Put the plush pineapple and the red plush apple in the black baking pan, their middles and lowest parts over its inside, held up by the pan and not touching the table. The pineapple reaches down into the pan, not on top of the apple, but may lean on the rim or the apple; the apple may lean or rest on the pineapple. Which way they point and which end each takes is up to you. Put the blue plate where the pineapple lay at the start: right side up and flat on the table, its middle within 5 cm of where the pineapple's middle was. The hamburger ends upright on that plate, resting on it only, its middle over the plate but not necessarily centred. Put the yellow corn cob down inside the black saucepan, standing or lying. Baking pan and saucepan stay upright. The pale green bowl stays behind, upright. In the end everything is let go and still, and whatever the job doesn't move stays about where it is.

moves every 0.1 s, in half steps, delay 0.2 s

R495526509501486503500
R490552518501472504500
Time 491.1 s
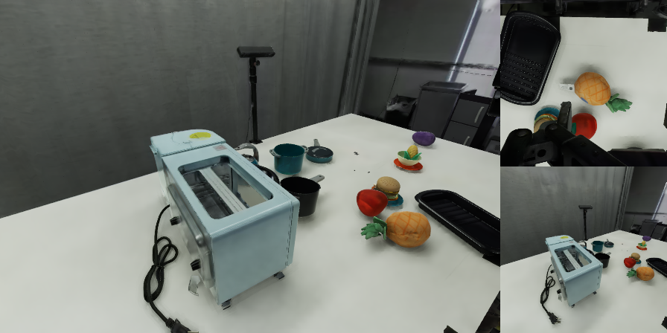C530 R609536350506600494420501441084e674446259

R485578527501460504500
R484594531501456504500
R485600535501452504500
R484600537503450505500
R485596535503450503500
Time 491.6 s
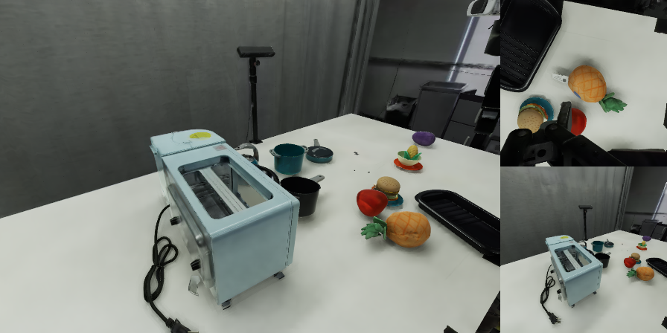C530 R606546353504600495432499427084e671445263

R485596535503450503500
R485594533503448503500
R487596534503448503500
R488596532503448503500
R490598532503450503500
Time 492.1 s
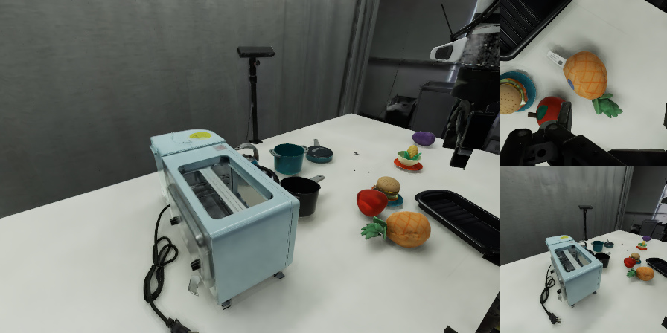C530 R603563359502600497457498410084e664443275

R493568523502464501500
R494564519502468501500
R491556516501468503500
R490554518503468503500
R492540512501478503500
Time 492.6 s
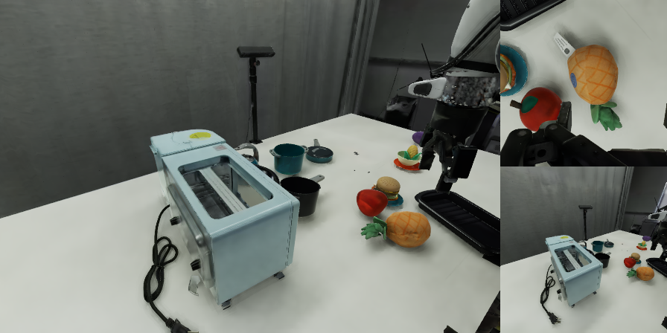C530 R601579363502600498482499402084e655443286

R493536510501482504500
R493530508501484504500
R495528509501484504500
R496526507501486503500
R496524505501488503500
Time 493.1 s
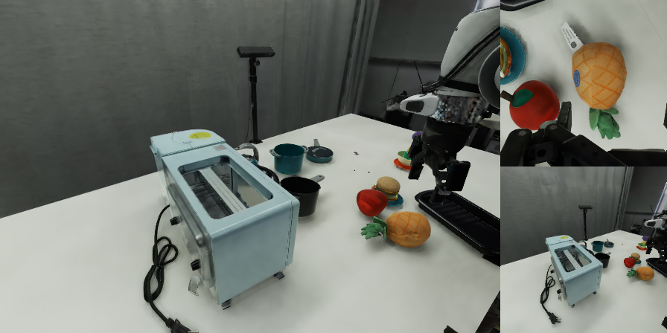C530 R600586365502600499496499400084e650444292

R494522505501488504500
R494520505501488504500
R496520505501490504500
R498514506501492503500
R498508506
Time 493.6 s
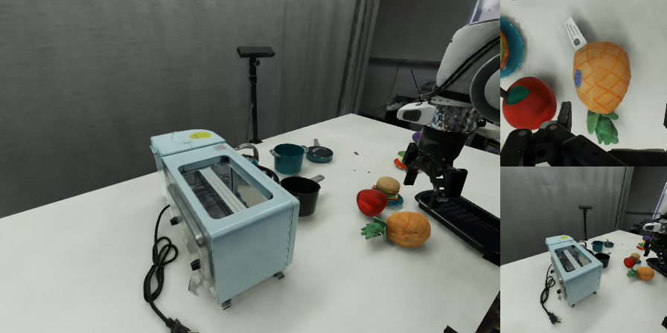C530 R600591365501600499503499400084e647445294

R496502505
R496500505
R496498505
R497498503
hold
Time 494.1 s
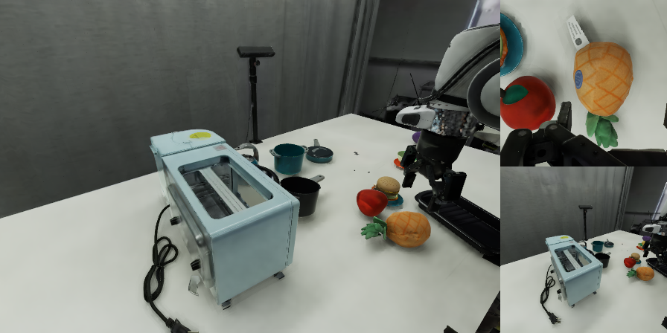C530 R600592365501600499506499400084e646446296

hold
hold
hold
R502530501500494500500
R503558503500488500500
R504586501500488500500
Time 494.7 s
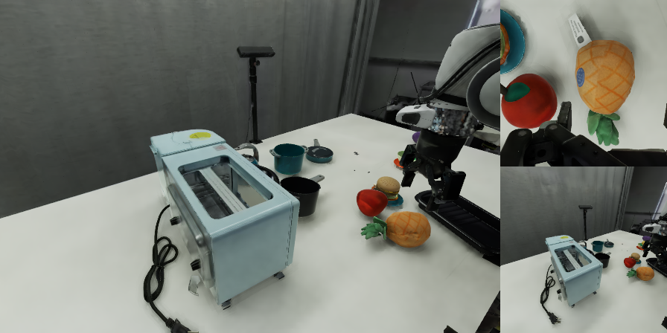C530 R599592366500600500507500400084e645446296

R504598499501492498500
R503594499
R499570497
R496554499
R493540502
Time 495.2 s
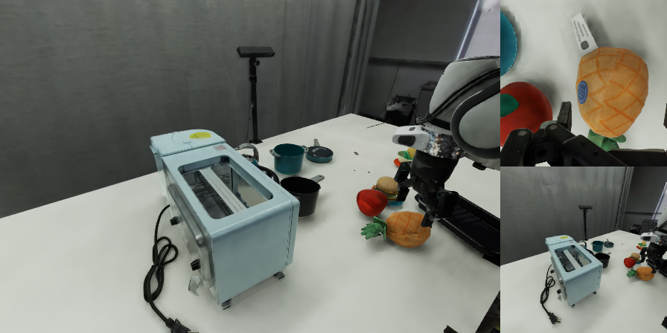C530 R601605366500600501512501401084e637450304

R492534504
R494532505
R494528505
R496526505
R494524505
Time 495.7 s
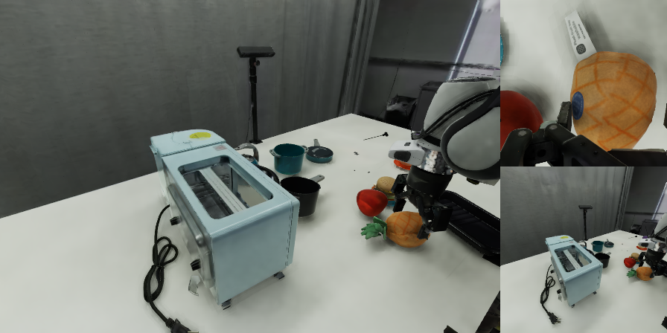C530 R600613366501600501512501401084e632454308

R494524505
R495522503
R495518503
R495512503
R496508501
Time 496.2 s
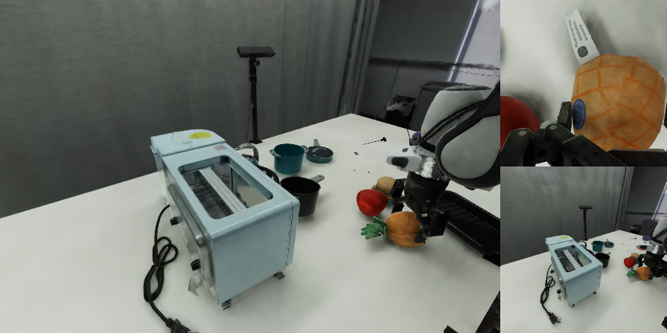C530 R600616366501600501512501401084e630456311

R494506500
R494504500
R494504500
R496504501
hold
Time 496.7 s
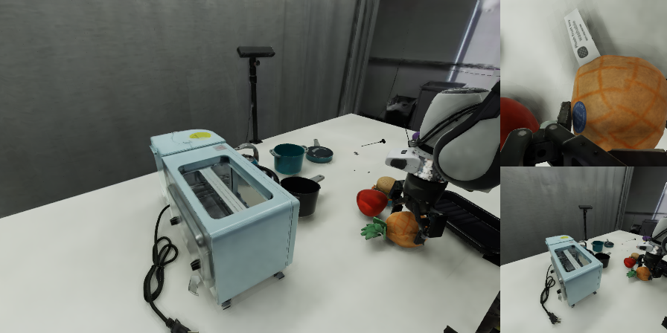C530 R600617366501600501512501401084e629457312

hold
hold
hold
hold
hold
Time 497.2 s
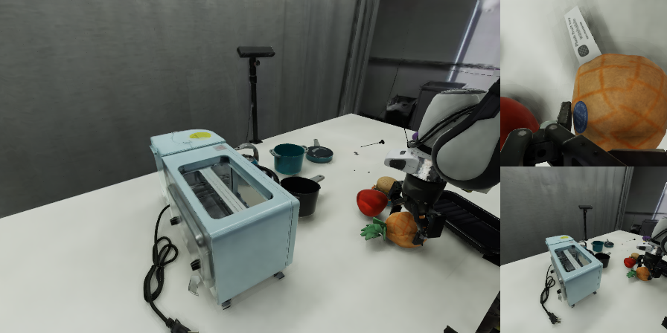C530 R600618366500600500512500401084e630457313

R500498500498500499460
R500498500498500499460
R502498501498500499460
R502500501500500500460
R502500501500500500460
R502500501500500500460
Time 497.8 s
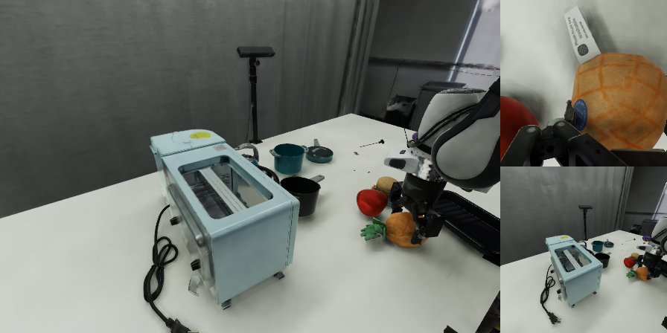C530 R600617366500600500512500401075e630457313

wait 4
R500470500
R500440500
R506418502500516500490
R512402502500532500490
R525404502500544500490
R538412499498550499490
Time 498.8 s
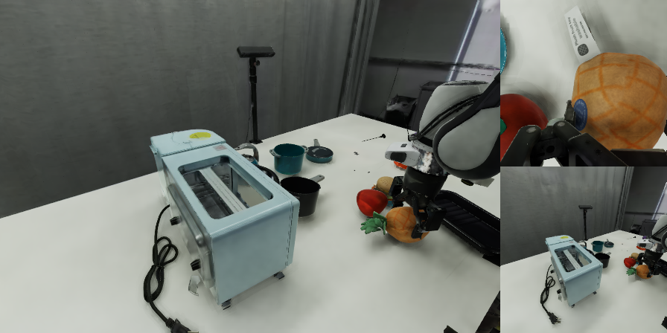C530 R600613368500600500509500400075e632455310

R553430498499552497490
R565444500499554497490
R569458501499556497490
R570466503498556499490
R573474506498556499490
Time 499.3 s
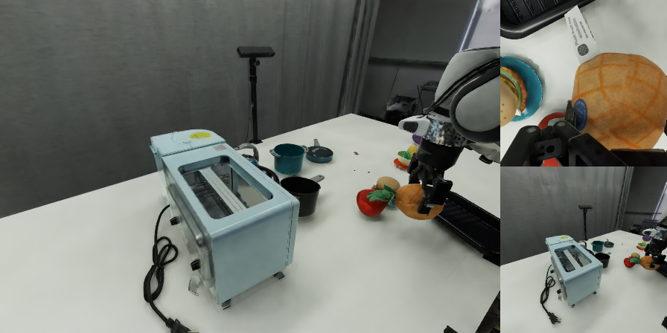C530 R608600374500600501477501403075e641449304

R574478511498554499490
R574482511498554499490
R572484512498556499490
R570488512498556499490
R569490514498556499490
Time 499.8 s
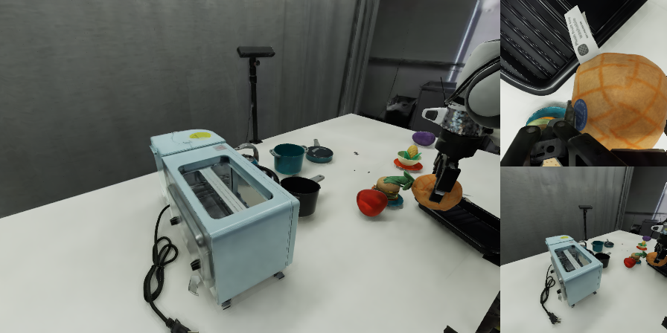C530 R622597379500600501446500416075e646448303

R566492517498556499490
R565494519498556499490
R564500522498556499490
R563506526496558499490
R559520527496558499490
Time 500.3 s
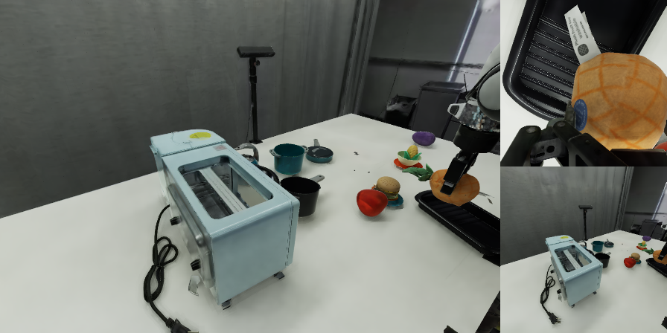C530 R636597384500600501421501439075e649448304

R556532528496558499490
R536528520496540499490
R519538512497528497490
R506544508499520497490
R498546506501518498490
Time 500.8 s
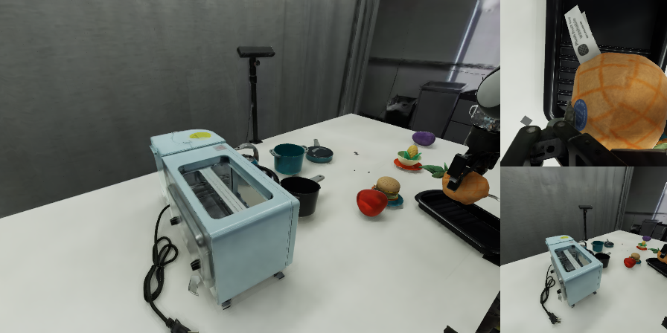C530 R647600388499600500406499466075e648450309

R496536505501512498490
R496532505501508498490
R496528505
R496524507
R498522506
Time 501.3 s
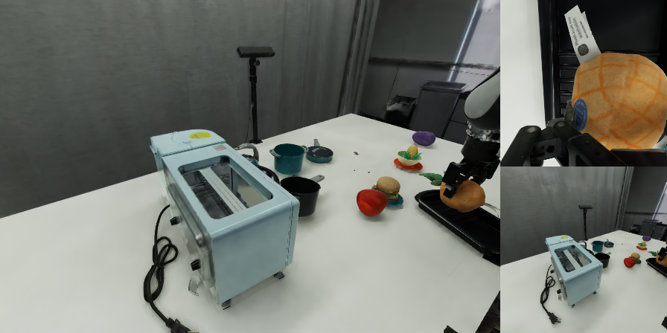C530 R647607388500600499404500474075e644453315

R498522506
R498522506
R498520506
R499514504
R497508503
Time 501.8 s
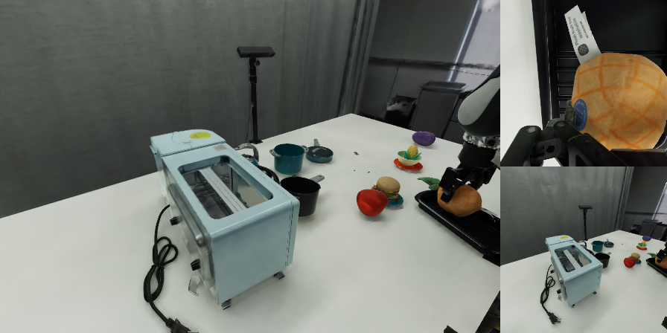C530 R647611388500600498403499475075e643456318

R497504503
R496500505
R496500505
R497500503
hold
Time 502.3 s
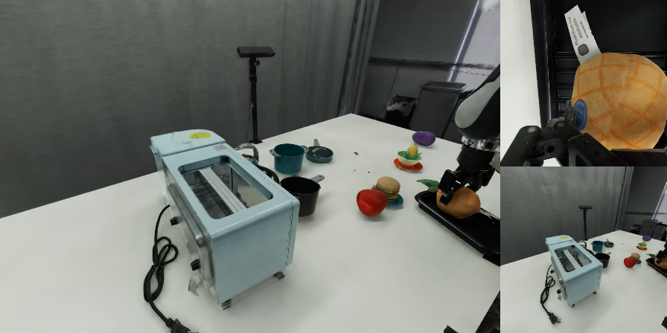C530 R647612388500600498403500475075e642457320

hold
hold
hold
hold
hold
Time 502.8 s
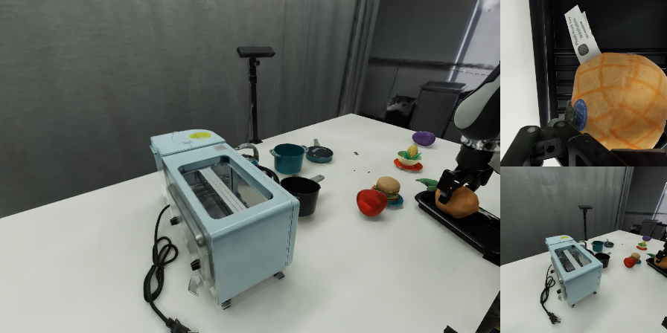C530 R647612389500600499403500474074e642457320

R501500498500500500514
R501500498500500500510
R501500498500500500510
hold
hold
hold
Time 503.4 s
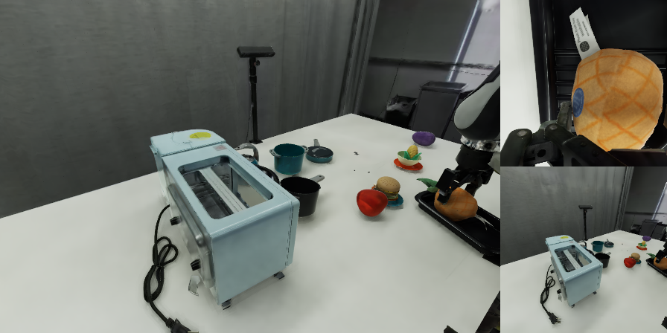C530 R647612389500600499403500475084e642457320

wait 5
R500468500
R500438500
R490402499500502500500
R477374493499506502500
R442376486497508503500
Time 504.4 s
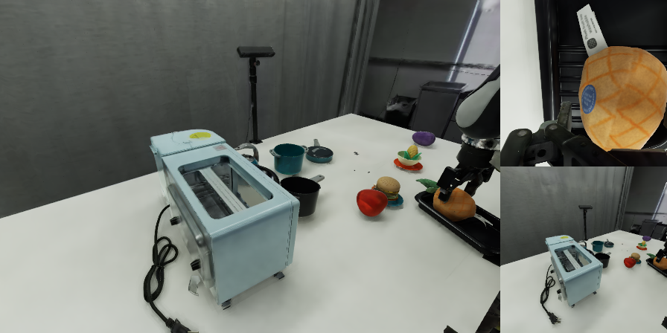C530 R648610390501600501403501474084e643455318

R412390479497510503500
R398420476495512503500
R398448478496512501500
R415470484494510498500
R420482489495510496500
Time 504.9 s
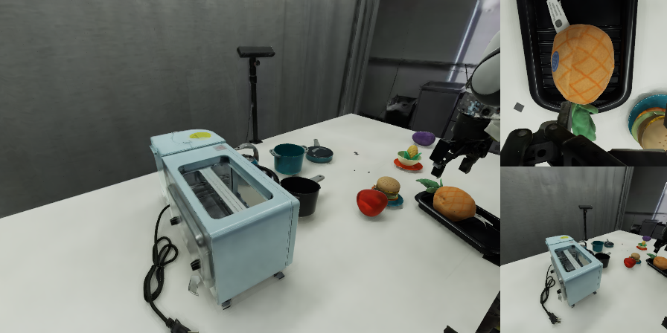C530 R635592391499600502402499478084e648448305

R419486497494510494500
R424486501495508494500
R418490506495508494500
R416496507494508492500
R422500507494510492500
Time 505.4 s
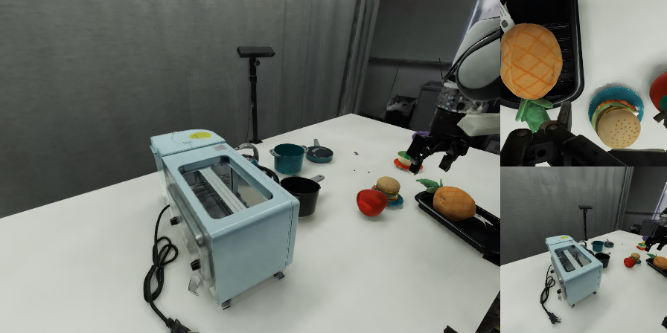C530 R618589389497600502402497483084e646448303

R417504509494510492500
R419508510496510492500
R426508510495508494500
R443506507494508494500
R452510506494508494500
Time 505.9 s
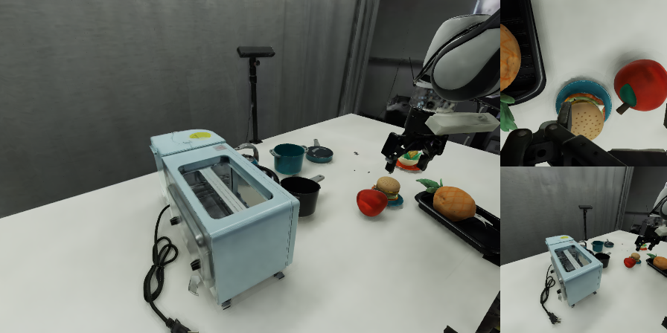C530 R603588390498600502401498486084e641449304

R460510506494508494500
R463512505495508494500
R466510502495506496500
R468510500495506496500
R472508502495506496500
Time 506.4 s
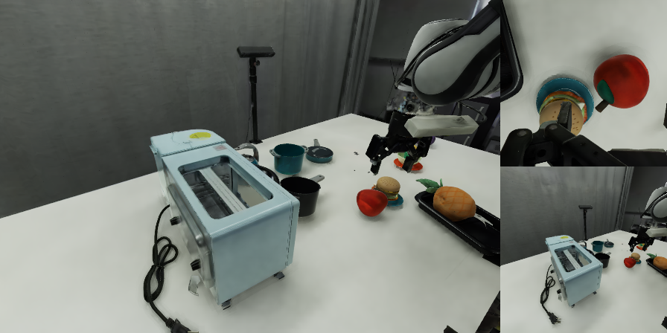C530 R595590391498600502401499488084e636452307

R474508502495506496500
R474508502495506496500
R475506500495506494500
R481504500495504494500
R485502500495504494500
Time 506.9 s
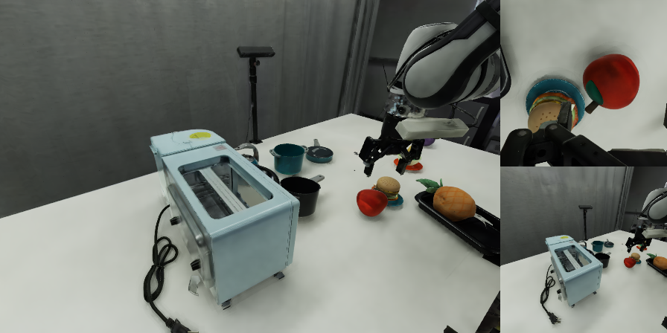C530 R591592391498600502401498490084e634453308

R490500499495504494500
R494500500495504496500
R494500500495504496500
R494500498495504496500
R494500500497502497500
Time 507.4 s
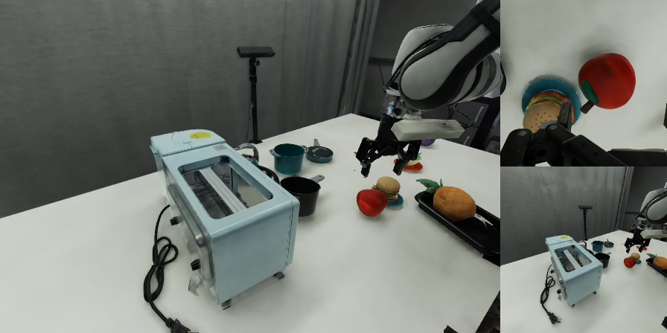C530 R590592391498600501400499490084e633454308

R496500501
hold
hold
R504500501
hold
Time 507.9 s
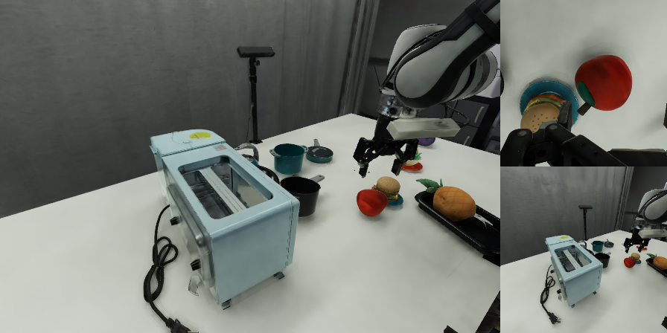C530 R589592391500600500400500491084e631454309

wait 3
R499528502
R500556506
R500584506
R496594511
R494592513
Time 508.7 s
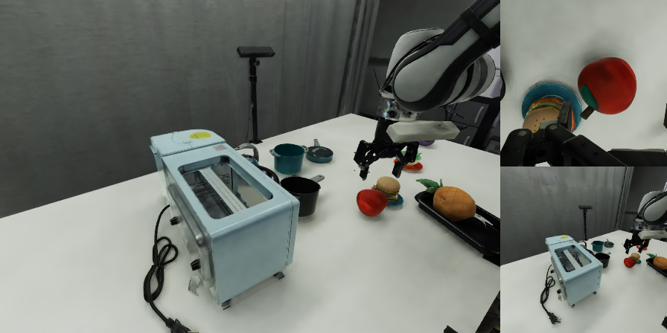C530 R590595390501600499400501492084e630455310

R493568515
R493554517
R493542517
R493536515503498505500
R496532513
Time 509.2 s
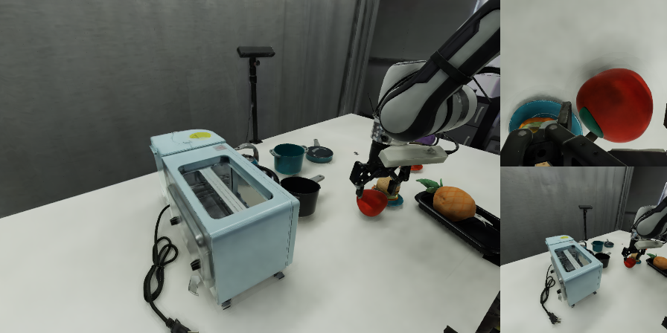C530 R590609390502600498400502493084e623462316

R496528511503498505500
R496526511503498505500
R494526511505498506500
R494526511505496506500
R495524509503496505500
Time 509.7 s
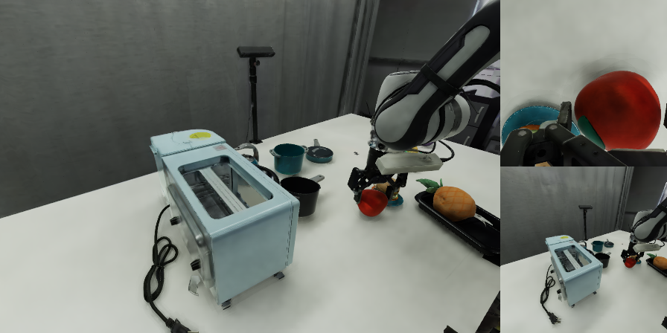C530 R590614391502600498400502493084e621465318

R495518509503496505500
R496512511503498505500
R496506511503498505500
R497504510503498505500
R495504509503498505500
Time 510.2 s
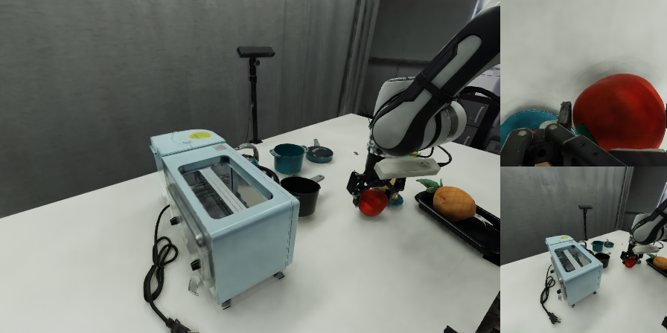C530 R590617391503600498400503493084e620467320

R496504507503498505500
R498504506
R501504504
hold
hold
